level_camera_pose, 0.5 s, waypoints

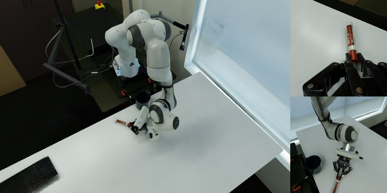R -97 1218 707, -74 60 30, 38 0 93, 18. Camera 1237, 0 79 61, 100 1 0
R476804427426560530538500593018

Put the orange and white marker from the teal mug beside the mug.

R476805427427560531539500592000
